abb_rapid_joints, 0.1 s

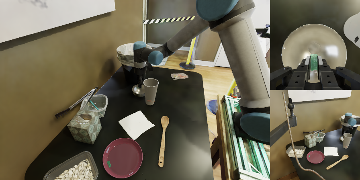R joints -206 -53 97 -135 -90 121, 630 -156 95, 0 0 -100, -54 84 0, 10. Camera 346 562 637, 33 -73 -60, -92 -39 -3
MoveAbsJ [-205.8,-52.6,97.4,-134.6,-90.0,121.3], vmax, fine, tool0;
g_MoveTo 10.4;

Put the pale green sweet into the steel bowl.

g_MoveTo 24.2;
